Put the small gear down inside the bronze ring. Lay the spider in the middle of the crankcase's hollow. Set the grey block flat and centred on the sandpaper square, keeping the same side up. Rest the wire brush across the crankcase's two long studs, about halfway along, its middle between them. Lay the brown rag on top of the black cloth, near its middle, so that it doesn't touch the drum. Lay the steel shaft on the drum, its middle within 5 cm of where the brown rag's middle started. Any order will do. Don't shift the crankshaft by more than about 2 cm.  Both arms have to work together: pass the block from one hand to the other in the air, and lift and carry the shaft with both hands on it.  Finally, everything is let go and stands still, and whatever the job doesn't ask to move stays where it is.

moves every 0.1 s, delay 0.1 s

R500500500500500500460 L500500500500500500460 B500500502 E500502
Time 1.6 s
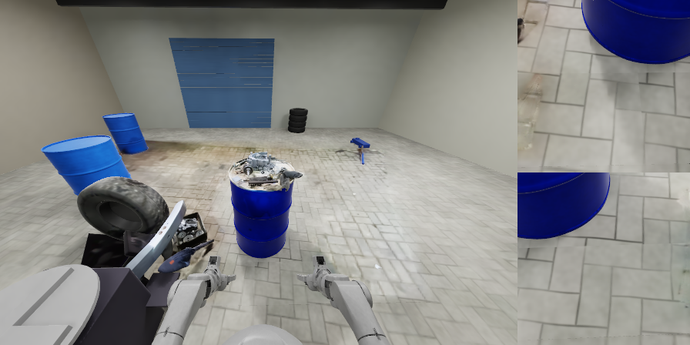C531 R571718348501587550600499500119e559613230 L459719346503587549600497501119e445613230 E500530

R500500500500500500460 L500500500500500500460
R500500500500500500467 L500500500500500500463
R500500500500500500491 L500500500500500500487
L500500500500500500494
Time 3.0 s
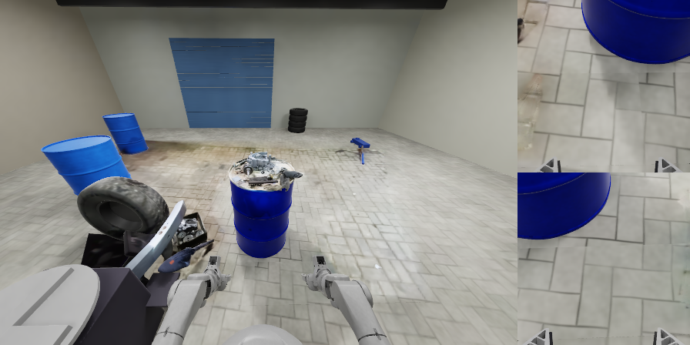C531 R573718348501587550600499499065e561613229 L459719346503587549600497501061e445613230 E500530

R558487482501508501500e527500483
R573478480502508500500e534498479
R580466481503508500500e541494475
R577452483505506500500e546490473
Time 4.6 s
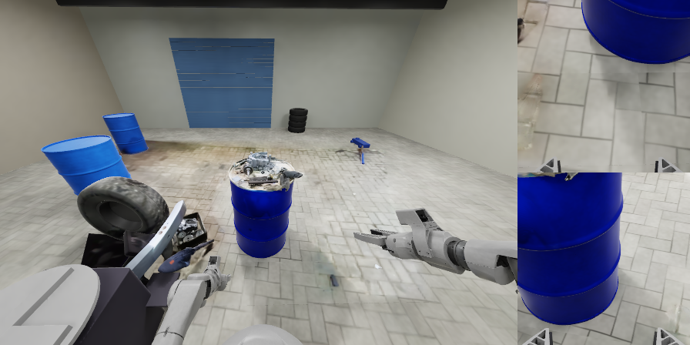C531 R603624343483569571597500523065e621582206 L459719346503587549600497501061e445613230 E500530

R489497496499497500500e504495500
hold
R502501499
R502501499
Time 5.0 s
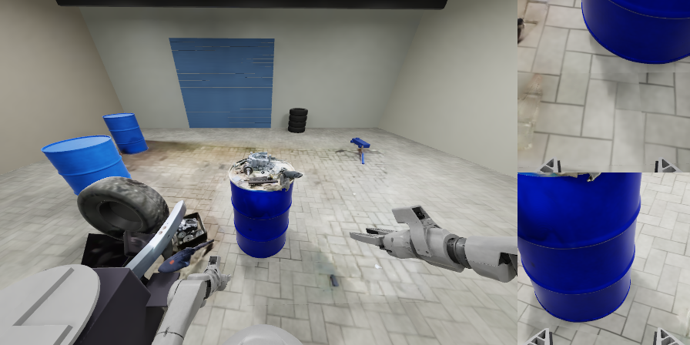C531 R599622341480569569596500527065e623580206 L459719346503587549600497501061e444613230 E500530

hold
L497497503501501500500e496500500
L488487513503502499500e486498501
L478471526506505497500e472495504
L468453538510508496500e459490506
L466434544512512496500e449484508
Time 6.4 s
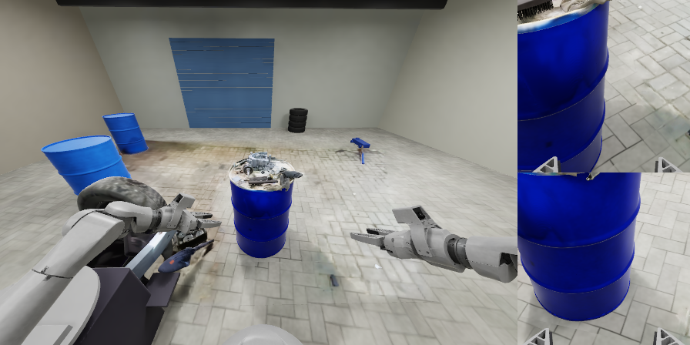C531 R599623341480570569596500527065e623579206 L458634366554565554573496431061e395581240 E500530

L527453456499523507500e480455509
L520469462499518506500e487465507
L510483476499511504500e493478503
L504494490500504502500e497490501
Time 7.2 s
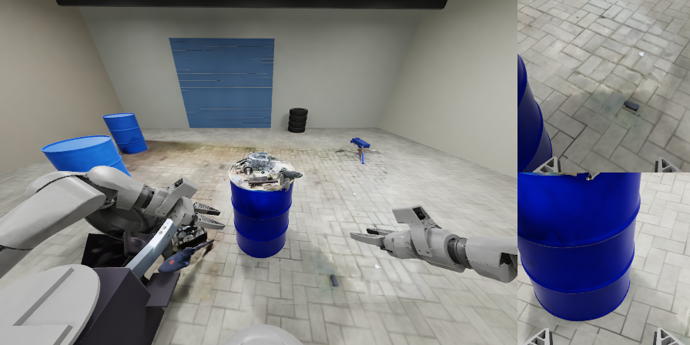C531 R599623341480570569596500527065e623579207 L469615349563570534547501412061e387563243 E500530

hold
B505499502
B510498503
B515497504
B518496504
B520495504
B521495504
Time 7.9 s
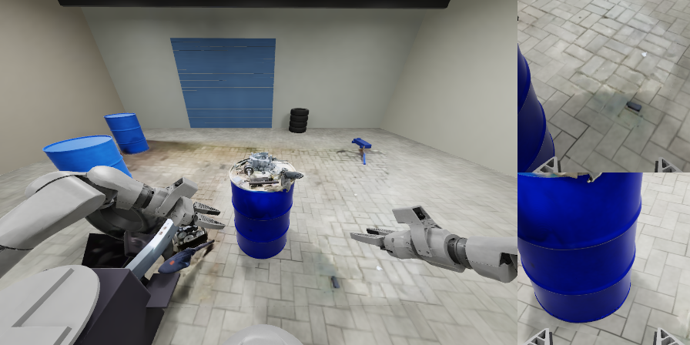C531 R593617344481570569597500526065e615574209 L463610354563570533546501411061e379558249 E500530

B521495505
B521494505
B521494505
B521494505
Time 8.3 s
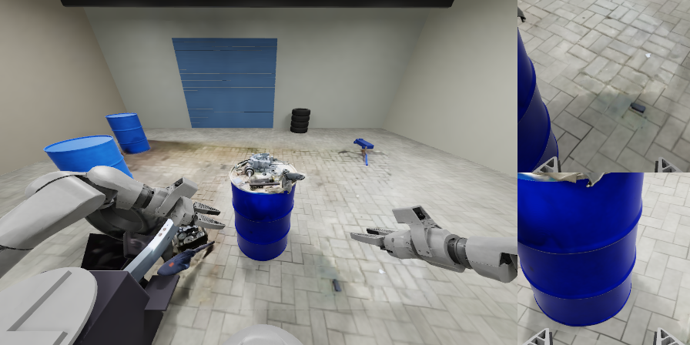C531 R591619338482570569597500525065e612576203 L461612349563570533546501411061e377560244 E500530

B521494504
B521494504
B521495505
B521495505
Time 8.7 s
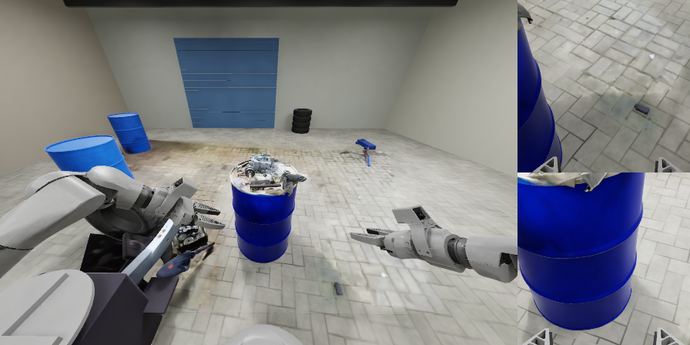C530 R594613341482570570597500525065e615569206 L464605352563570533545501411061e379553248 E500530

B521495505
B521494504
B521494504
B521494504
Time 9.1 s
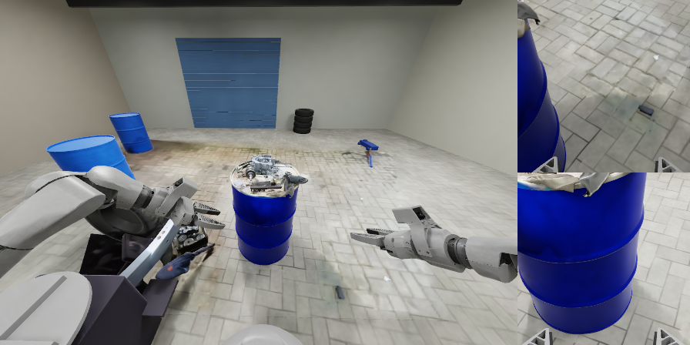C530 R592618342481570569596500526065e615575207 L462611351563570533546501411061e379559246 E500530

B521494505
B521494505
B521494505
B521495504
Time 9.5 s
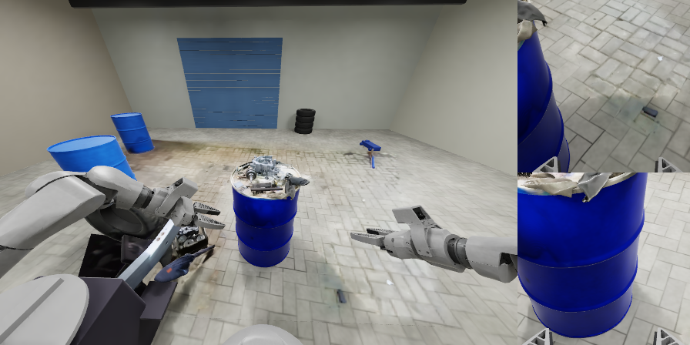C530 R593617340481570569597500526065e614574205 L463610350563570533546501411061e379558245 E500530

B521495504
B521495505
B521494505
B521494505
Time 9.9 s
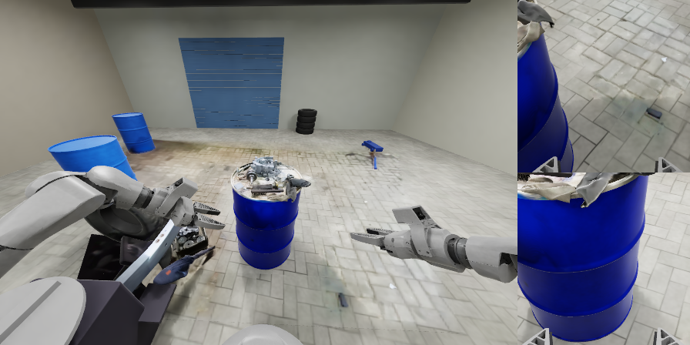C531 R592621340481570569597500526065e614578205 L462614350563570533546501411061e378562245 E500530

B521494504
B521494504
B521494504
B521494505
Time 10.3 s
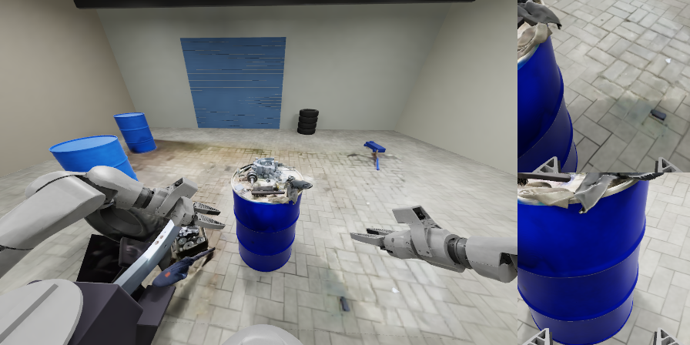C531 R593621341481570569597500526065e615578206 L463613351563570533546501411061e379561246 E500530

B521494505
B521495505
B521495505
B521495504
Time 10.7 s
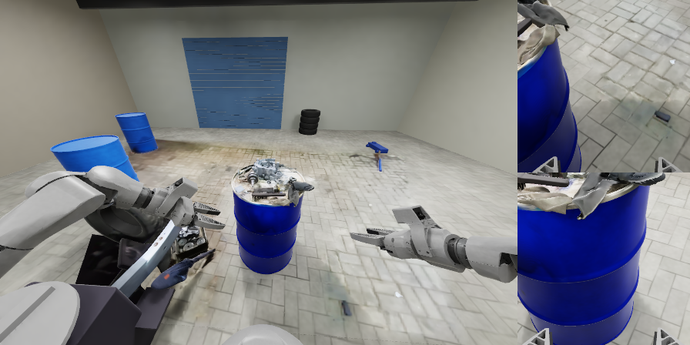C530 R594617341481570569597500526065e616574206 L464610350563570533546501411061e380558246 E500530

B521494504
B521494505
B521494505
B521494505
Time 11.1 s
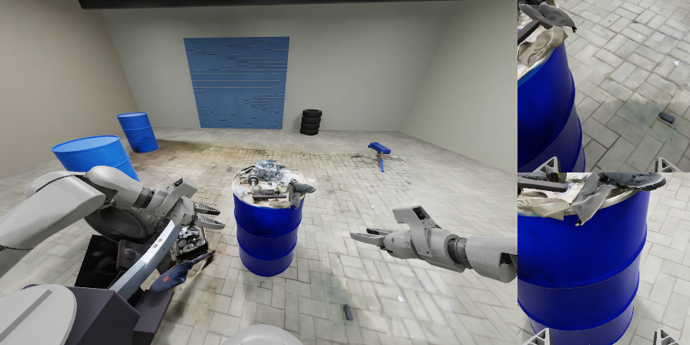C531 R595620342481570569596500526065e617577207 L465612351563570533546501411061e381560246 E500530

B521494505
B521494504
B521494504
B521494504
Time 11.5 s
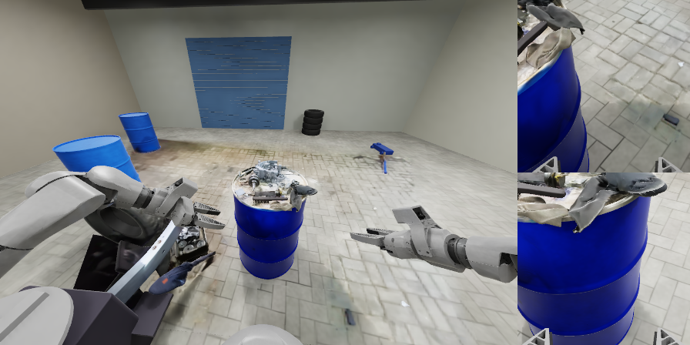C531 R595620341481570569597500526065e617577206 L464613350563570533546501411061e381561246 E500530

B521495505
B521495505
B521495505
B521494505
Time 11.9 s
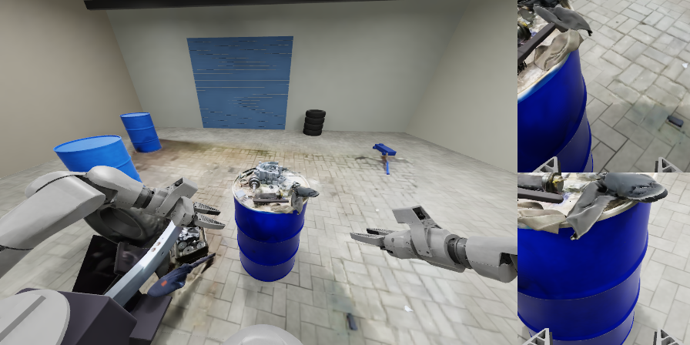C531 R594623338481570569597500526065e617579203 L464615347563570533546501411061e381563242 E500530

B521494504
B521494504
B521494504
B521494505
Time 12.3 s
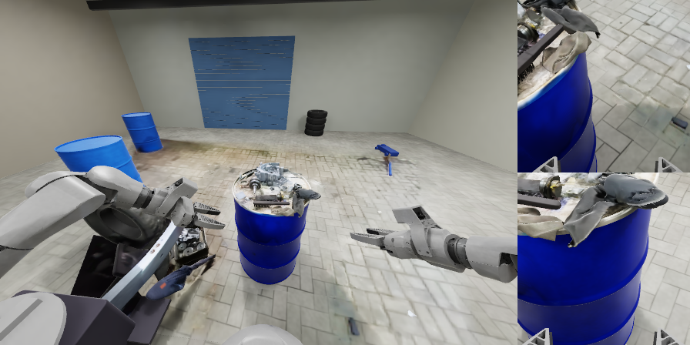C531 R593622338482570569597500525065e614579203 L463615348563570533545501411061e378563244 E500530

B521494505
B521494505
B521494505
B521495504
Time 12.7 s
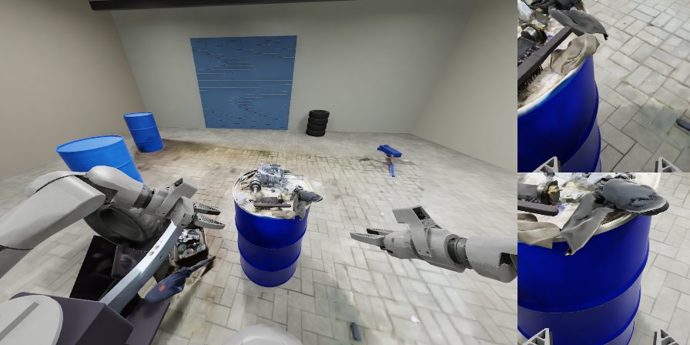C531 R594619345480570569596500527065e618576211 L464612353563570534547501412061e381560247 E500530

B521495504
B521495504
B521494505
B521494505
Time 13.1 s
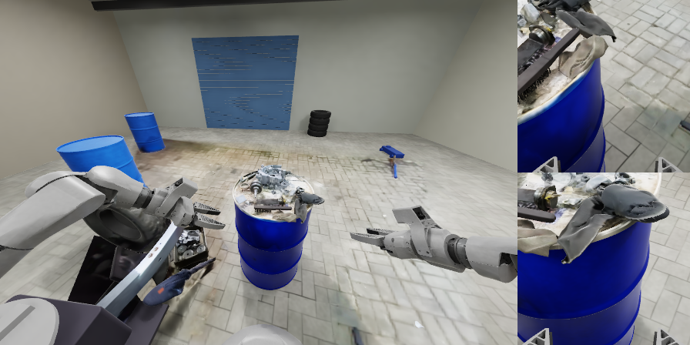C531 R593620340481570569597500526065e615577205 L463613349563570533546501411061e379561244 E500530

B521494505
B521494505
B521494504
B521494504
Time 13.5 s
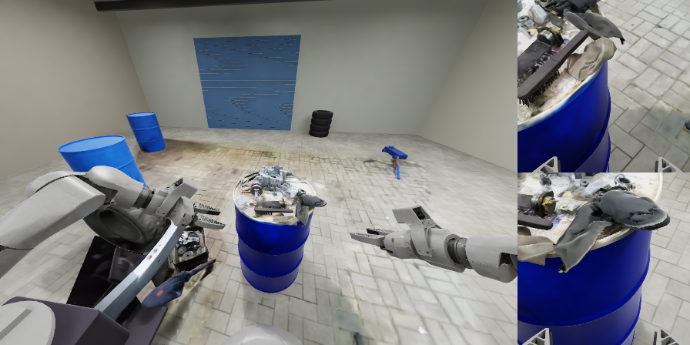C531 R592614340481570569597500526065e614570205 L462606350563570533546501411061e378554245 E500530

B521494504
B521494505
B521494505
B521494505
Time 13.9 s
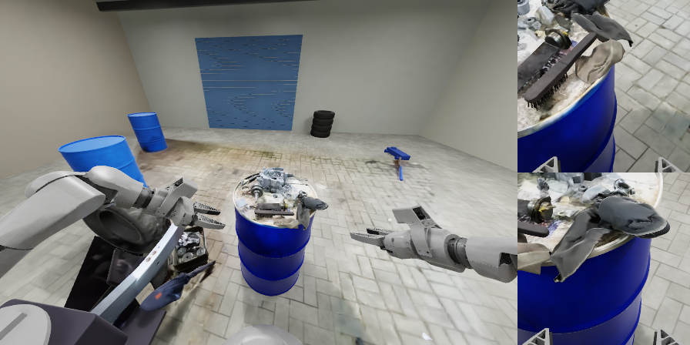C532 R595623341481570569597500526065e617580206 L465615350563570533546501411061e381563246 E500530

B521494504
B520495504
B520495504
B520495505
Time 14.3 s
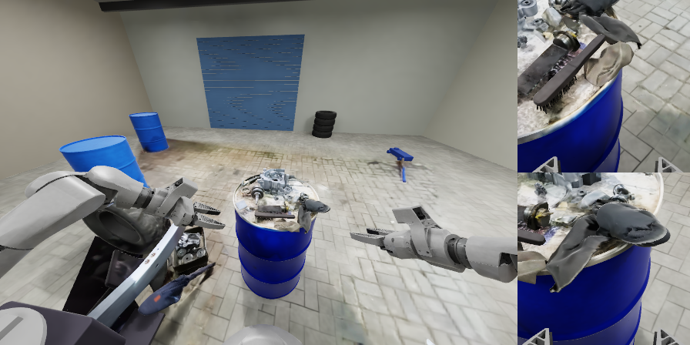C531 R595620341481570569597500526065e617577206 L464613351563570533546501411061e381561246 E500530

B521494505
B521494505
B521494505
B521494504
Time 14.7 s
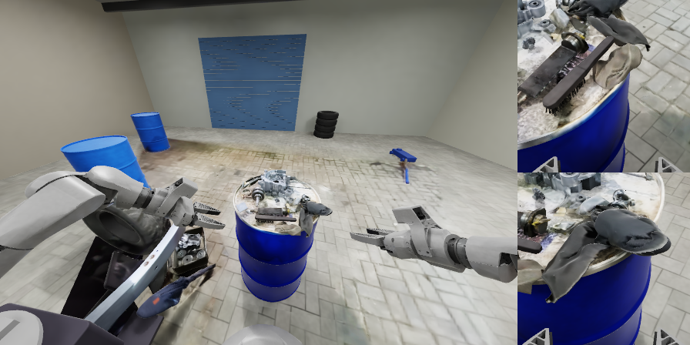C531 R595621342480570569596500527065e619577207 L465613350563570534547501412061e383561244 E500530

B521494504
B521494505
B521494505
B521494505
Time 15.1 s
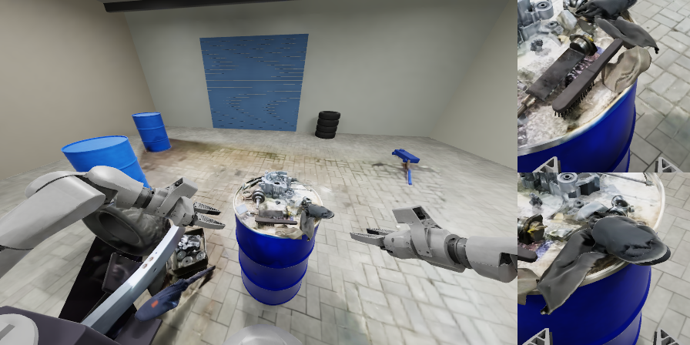C530 R594619335482570570597500525065e614576200 L464612347563570532545501411061e379560243 E500530

B521494504
B521494504
B521494504
B521495505
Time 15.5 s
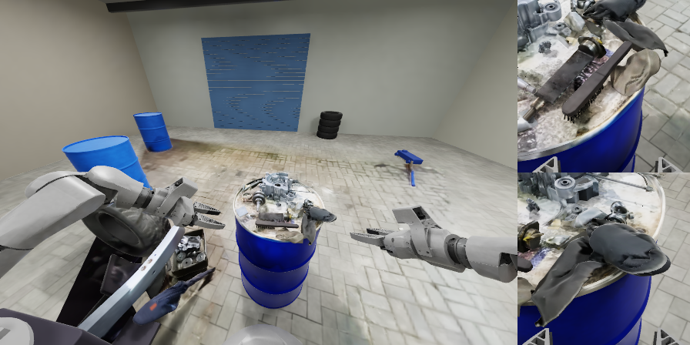C531 R593619342481570569597500526065e614576206 L463612352563570533546501411061e379560247 E500530

B520495505
B520495505
B520494504
B521494504
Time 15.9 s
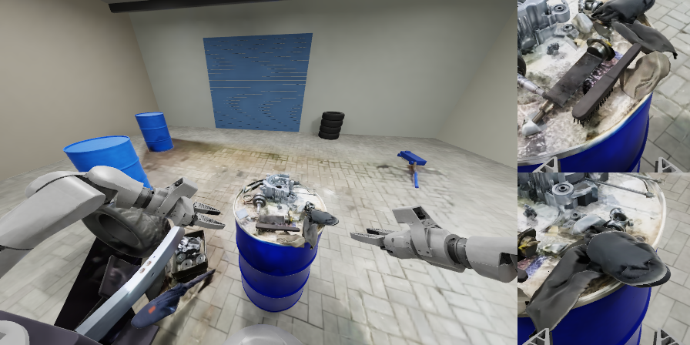C530 R595620341481570569597500526065e617577206 L465613351563570533546501411061e381561246 E500530

B521494505
B521494505
B521494505
B521494505
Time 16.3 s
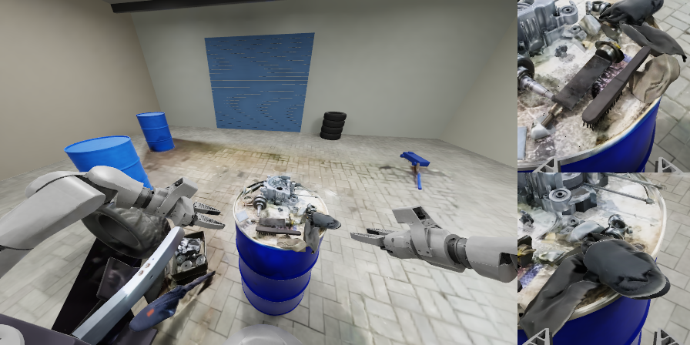C531 R591622343480570569596500527065e615579208 L461615351562570534547501412061e378563245 E500530

B521494504
B521495504
B521495504
B521495505
